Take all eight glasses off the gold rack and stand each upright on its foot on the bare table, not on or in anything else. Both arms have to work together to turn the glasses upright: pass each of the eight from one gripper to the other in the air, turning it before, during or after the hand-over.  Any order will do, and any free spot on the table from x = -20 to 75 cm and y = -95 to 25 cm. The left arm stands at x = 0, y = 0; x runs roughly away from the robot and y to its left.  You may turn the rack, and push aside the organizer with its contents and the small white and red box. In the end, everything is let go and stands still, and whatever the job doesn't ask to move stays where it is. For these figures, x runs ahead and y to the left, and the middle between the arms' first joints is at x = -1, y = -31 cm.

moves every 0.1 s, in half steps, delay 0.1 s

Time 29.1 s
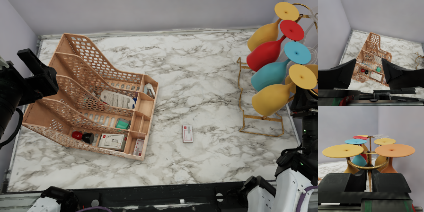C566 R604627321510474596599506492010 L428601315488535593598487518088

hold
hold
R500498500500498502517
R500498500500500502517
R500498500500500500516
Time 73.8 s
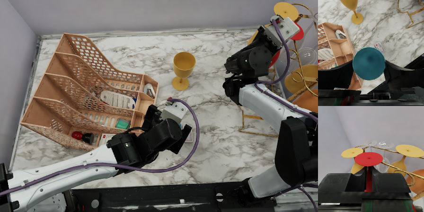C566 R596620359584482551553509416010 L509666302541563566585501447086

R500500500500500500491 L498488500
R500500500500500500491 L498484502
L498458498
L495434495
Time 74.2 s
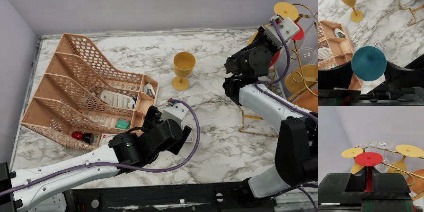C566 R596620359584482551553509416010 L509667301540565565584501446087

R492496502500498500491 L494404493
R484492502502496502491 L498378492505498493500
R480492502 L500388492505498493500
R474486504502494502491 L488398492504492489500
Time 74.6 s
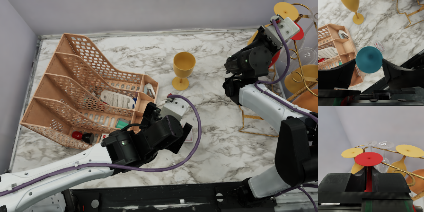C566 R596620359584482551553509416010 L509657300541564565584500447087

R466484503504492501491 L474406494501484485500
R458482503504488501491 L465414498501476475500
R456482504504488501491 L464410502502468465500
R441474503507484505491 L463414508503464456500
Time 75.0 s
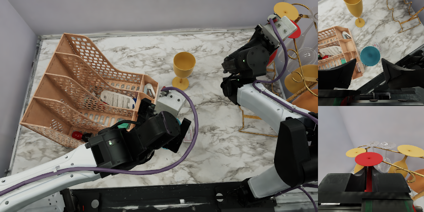C566 R592619360583482553555510417010 L506646299542562566587494451087

R425466504510480506491 L463420510502462454500
R410442502515470513491 L462434513500462455500
R407422498521464522491 L462442513500462455500
R423416484523464532491 L461442517500462455500
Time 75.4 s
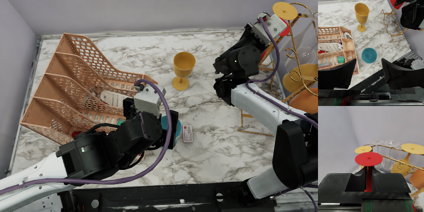C566 R583616361579484559561513422010 L502635298544553572590475464087

R429416477527464539491 L461436519501462451500
R423436476524462542491 L464430520503464448500
R412460481519460541492 L464430520503464448500
R404480483515460542492 L464428520504466446500
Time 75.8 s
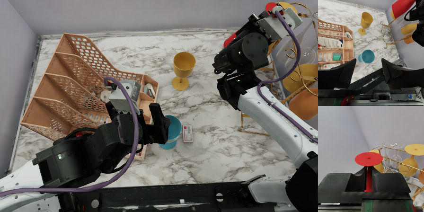C566 R574603357572487568568534435010 L497628298543546578587456477087

R401486481513462542492 L466430522504466446500
R402482475514464546492 L464432520504468446500
R405476470517464547492 L464430520504470446500
R408474465517466549492 L464428520504470444500
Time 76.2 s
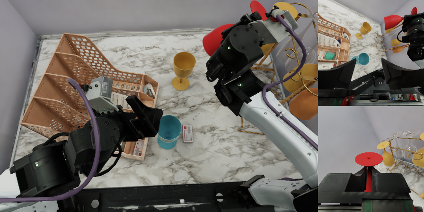C566 R560600355561495579570551449010 L492620299542536583576437488087

R409476461517468549492 L463428518504472444500
R409476461518468551492 L463428518504474444500
R409476459518468551492 L463430517504474444500
R411474458518470551492 L463430517506476443500
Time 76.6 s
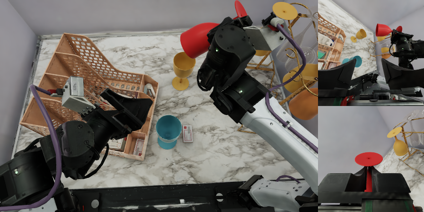C566 R546597351548500587564568464010 L487611300540525588559420496087

R413470458518470553492 L463428517506476443500
R415468458518472555492 L463428517506478443500
R419466457517472556492 L461426517505480441500
R423464458517472556492 L460428515507482441500
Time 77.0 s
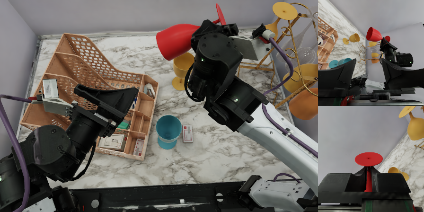C566 R532595346535503594552582478010 L482602301537515592537407500087

R423462460515472558492 L460430515507484441500
R428464463515472558492 L467432518508486445500
R431462464515472558492 L472432523507488449500
R453470474512480544492 L482450520506492464500
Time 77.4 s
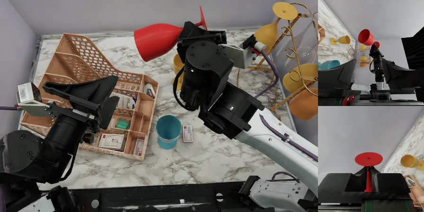C566 R520592342521504598535593489010 L476593302533503594512401499087

R458470477509480541492 L495466532505496474500
R462470478509482539492 L506472538504498483500
R460470478509482539492 L512478543505500487500
R469472478509486533492 L517480531504504491500
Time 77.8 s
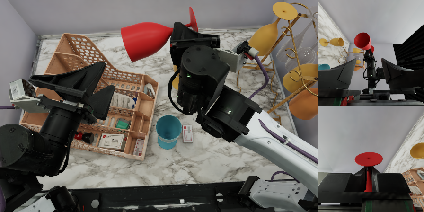C566 R514591340512504599521598494010 L473590307528499596500400499087

R476472483508488529492 L515474523507506492500
R480476486508490525492 L510468516508504492500
R482480485505492521492 L508464517508504492500
R480482486504492520492 L508464519508502492500
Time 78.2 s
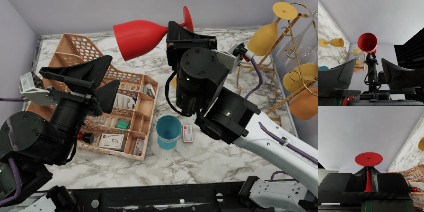C566 R511589339507503600512599497010 L475591311528500596499400500087

R480484484504492520492 L508462519508502492500
R480484486504492518492 L506458517508502492500
R483484487504492518492 L505456513510502492500
R485484489503494516492 L502456508510502492500
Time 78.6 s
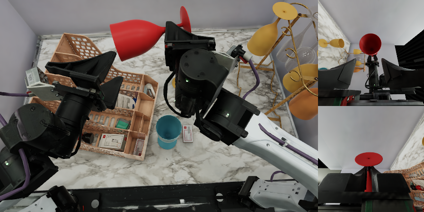C566 R509588338505502600508600497010 L477592314528501596500400501087

R488486490503494514492 L501458504510502492500
R490486490505496511492 L500460500508502492500
R492486490505496511492 L498458498510502492500
R492486490505496511492 L496458499510502492500
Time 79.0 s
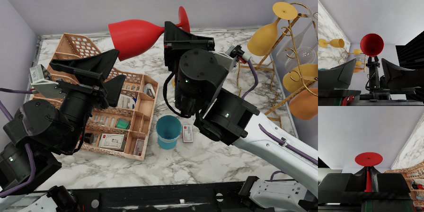C566 R509588338504502600506600498010 L478593315529502596500400502087

R494490491502496510492 L496458499510502492500
R497494495501498506492 L496462499509500494500
R502496498 L500474498507500496500
R502498498 L502490500
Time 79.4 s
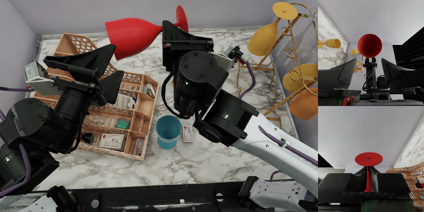C566 R507587337502501600502600499010 L477588315529497596496400498087

R503498497 L502504502
L504510501
L502510502
L502510502
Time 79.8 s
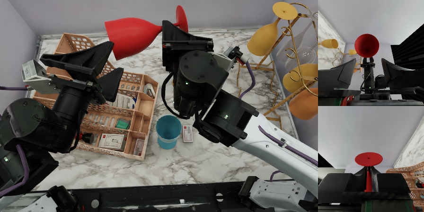C566 R507587337502501600502600499010 L477587315529495596495400497087

L502508502
L502508500
L502508500
L500506500
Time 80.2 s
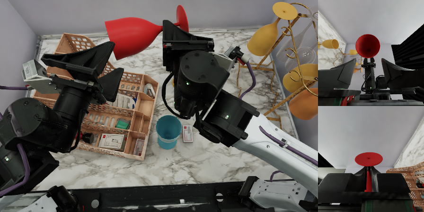C566 R508586337502501600501600499010 L477587315529496596496400496087

L498506502
R498504500 L498506502
R498506502 L498506502
R498504502 L505504523497498503500
R498504502 L509502541495494503500
R498504500 L509498541495494503500
R498504502 L510490543496494501500
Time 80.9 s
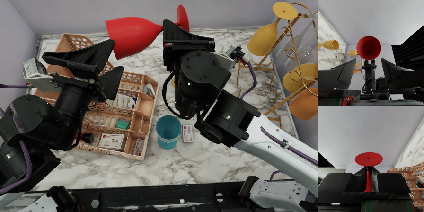C566 R508586336502500600501600500010 L478587318527497596497400497087

R498504500 L504488536498494500500
R498504502 L496480530500494498500
L495480522
L496484519
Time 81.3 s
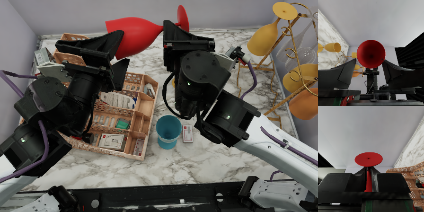C566 R508586336502501600502600499010 L480589324525500597500400500087

L496486517500496498500
L498486521
L498488521
L498488521500496498500
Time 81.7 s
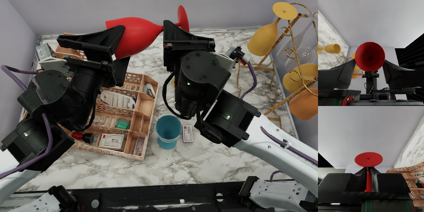C566 R508586336502501600502600499010 L481588327524501597501400501087

L498488521
L499486515
L496486509
L493484504
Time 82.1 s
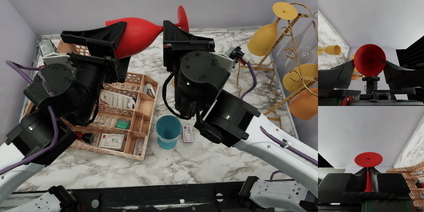C566 R508586337502501600502600499010 L481589330522502597501400501087

L494484501
L494482501
L494482501
L494484501
L498490500
hold
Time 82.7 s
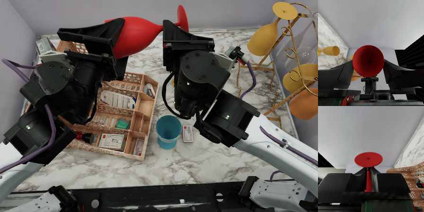C566 R508586337502501600501600499010 L480587330522500598500400500087

hold
hold
hold
L500500500500500500460
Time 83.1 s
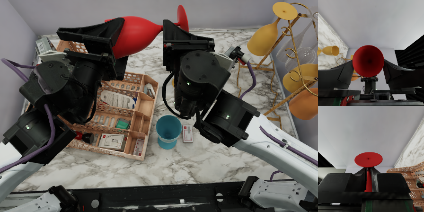C566 R508586337502500600501600500010 L480587330522501598500400501087

L500500500500500500460
R500504500 L500498500500500500460
L500498500500500500460
L500498500500500500460
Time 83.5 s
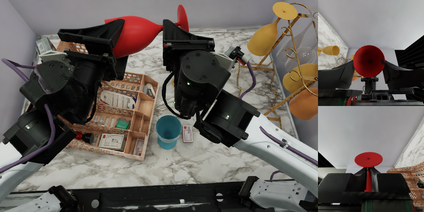C566 R508586337502500600501600500010 L480587330522501598500400501082

R500504500500500498521
R500504500500500498521
R500504500500500498519
hold
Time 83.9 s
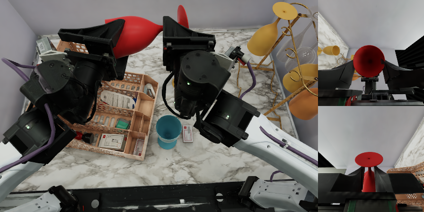C566 R508586337502500600501600500028 L480587330522502598500400502082

L500496498
L500496498
L500496498
R500504473
R500504445 L500496498
R508506418501504494500 L500496498
R526500404502508491500 L500496498
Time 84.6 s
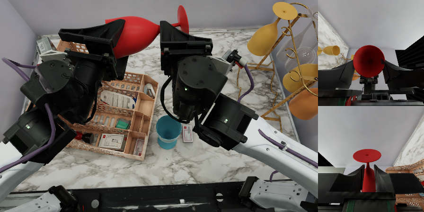C566 R506588333500501600502600499029 L481588330522502598500400502082

R537494426503512493500 L500496498
R562500476504522483500 L484502520502496508490
R580512519506530472500 L470508541502492518490
R565518526504526472500 L472508539502492516490
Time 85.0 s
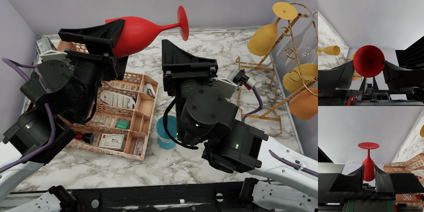C566 R508588322501500600508600500029 L480587331521502598501400501082

R571518535503528469500 L468520548500492529490
R576510536505528466500 L468530550500496539490
R564506529505522474500 L472524541500498535490
R573510533504526470500 L472528529501500543490
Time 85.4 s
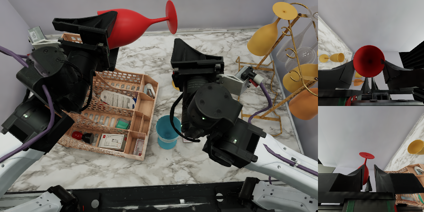C566 R516593328512498599525597499029 L474589338515503599511401501082

R572510531503526467500 L482530510503508549490
R561506523502520473500 L490524502503508540490
R570510529499524469500 L489528486506512544490
R571508531499524467500 L497532466508516545490
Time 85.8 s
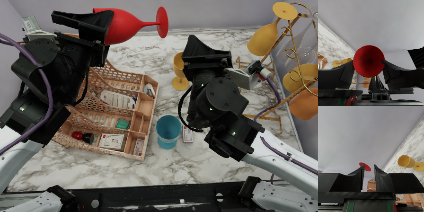C566 R525596333522495597540592496029 L470591341516504599528404499082

R582516539498530462500 L501536438511522551490
R588522544497532458500 L505538423516526552490
R579522544494530456500 L513538413516528552490
R571524544492528457500 L523542411515530550490
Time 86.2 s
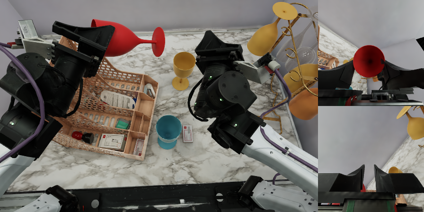C566 R539599340537491593556582486029 L469594331525502597548413489082

R552516531495520466500 L527540430509526541490
R545514529493516469500 L530552432505524540490
R545512529493516471500 L530564434501522541490
R545512529493516471500 L532574431497520542490
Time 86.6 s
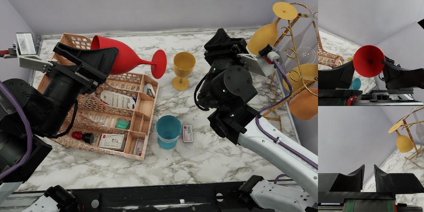C566 R546602345545489589565572476029 L472594321535499593557421477082

R546518533491518469500 L531576428495520542490
R544520531491516469500 L527574428493518543490
R546516531492516471500 L526582431493514543490
R548516530492518471500 L526588431492514545490
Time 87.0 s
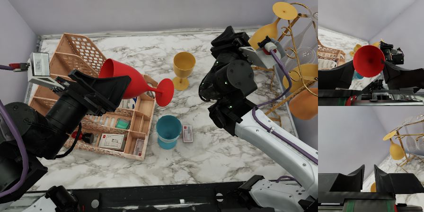C566 R553605350552487584571561466029 L478598308548503588564430467082

R548514530492518471500 L524594433490512545490
R546514531490518472500 L523592436490510545490
R548514530489518470500 L523594439490508545490
R550510530490518472500 L526592441492508547490
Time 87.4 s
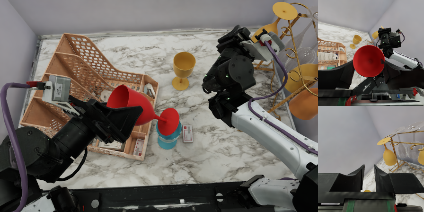C566 R561609355559485579574549454029 L484604294557512581569439461082

R548504530490518472500 L525588445494508544490
R548502532490518474500 L532588452496508546490
R548498532490520474500 L537584457500510545490
R546488531494518475500 L538576461501510543490
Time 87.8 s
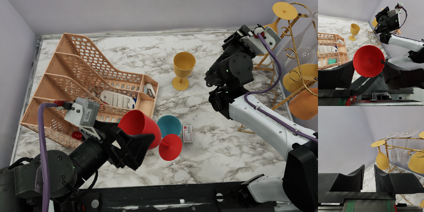C566 R569615360565483574574533442029 L490613283562524574574449455082

R548482532495518477500 L544570468505512540490
R548480532495520477500 L547564471508512537490
R548478530495520477500 L548556477510514535490
R546482531495518479500 L557554481511516532490
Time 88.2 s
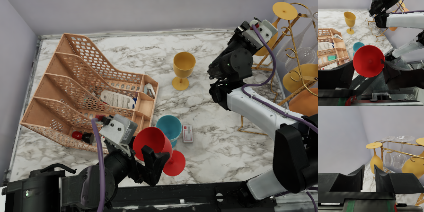C566 R576619365571481568571518432029 L499624276564536568577463448082

R545486529496518480500 L563550490515516531490
R545484529496516482500 L568542491516518525490
R546486531499514486500 L576538493515522523490
R543488529500512490500 L583538494515524521490
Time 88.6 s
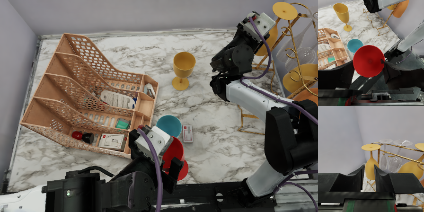C566 R583622369576479562564506424029 L509634274562544565577479440082

R541490530503510493500 L585538493515526521490
R528484523505506497500 L583544494517526519490
R514480515508502498500 L576550493516524517490
R504474509510498498500 L568548493514522515490
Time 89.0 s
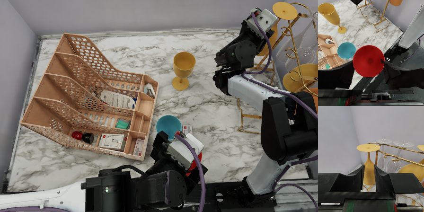C566 R589624372579478558559501419029 L521641274564548560572491431082

R499472506510498500500 L554552494510518510490
R500472508510498500500 L540548497510514506490
R500474508508498500500 L529546500509510502490
R499478506508496498500 L518548500507508503490
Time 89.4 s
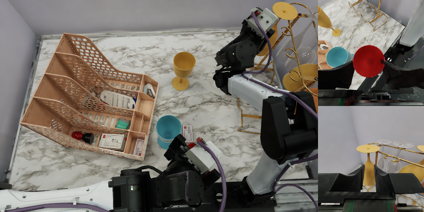C566 R589623372579478557559503419029 L529648274566549557567497426082

R501488504 L508558500503506505490
R500496502 L502556500504504507490
L500550500503502505490
L498546500503502505490
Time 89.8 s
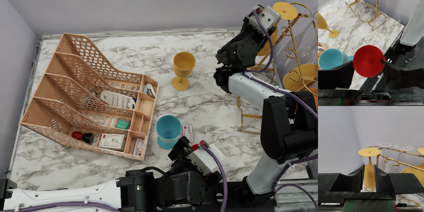C566 R589621373578475558560505420029 L531653274567548556565498424082

L497546503501502506490
L495546503501500506490
L494546501501500506490
L492546500502502508490
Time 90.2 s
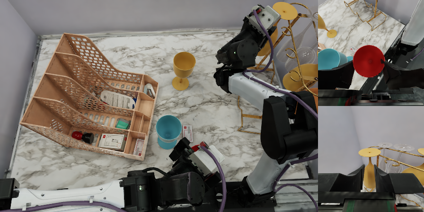C566 R589620373578475558561505421029 L532656273568547556565497424082

L490540502502500508490
L490534502502500508490
L492530500502500508490
L490530500502500508490
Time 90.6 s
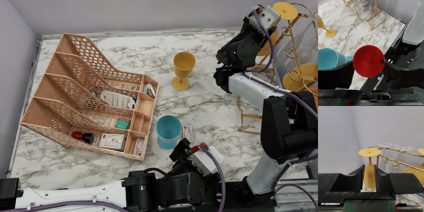C566 R589620373578475558561505421029 L533657273568547556564497424082

L490530500502500508490
L488528503502500508490
L488526503502500508490
L492520502
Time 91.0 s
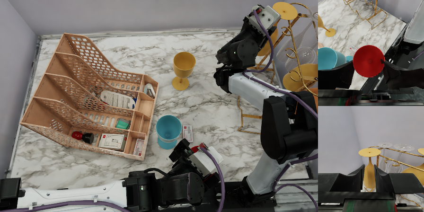C566 R589620373578475558561505421029 L532659273568548556564498423082

L496508501
hold
hold
hold
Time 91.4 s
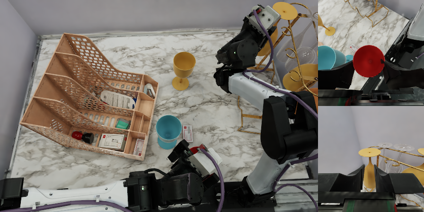C566 R589620373578475558561505421029 L531661273567550556564500423082

R512502506498504500500 L498504502
R521502514498508498500 L498510502
R527502519498510498500 L498516502
R526500523498510498500 L500516500
R519494522500508498500 L502514502
R512488516 L502508502
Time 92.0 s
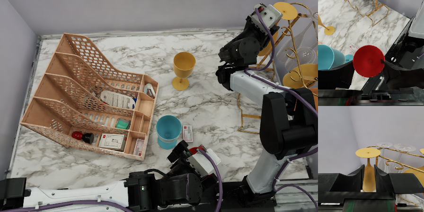C566 R593622375580475555557502418029 L531663273567550556564500423082

R511488514 L500504502
R511490514502506500500 L500504500
R514490517500506498500 L498504500
R515492519500506498500 L498504500
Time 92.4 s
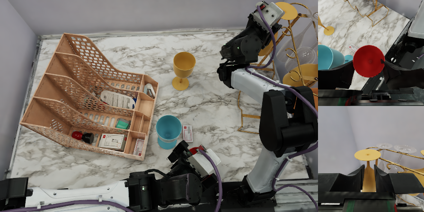C566 R595622376581475554556502417029 L531663273567549556564500423082

R511492514 L498504500
R507492511 L498504500
R502490508 L498504500
R500490508 L498504500
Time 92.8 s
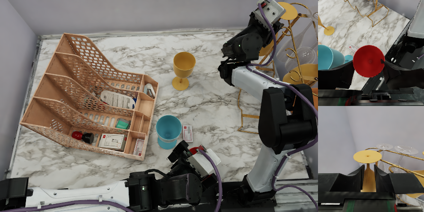C566 R597622378581475552554501416029 L531663274567549556564500423082

R500492508 L498504500
R500492508 L498504500
R500494508 L498504500
R499498504 L498504498
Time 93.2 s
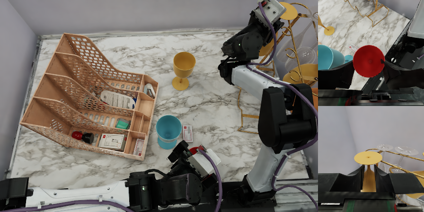C566 R597621378581474552554502416029 L531664274567549556564500423082

L498504498
L498504498
L498504500
L498504500
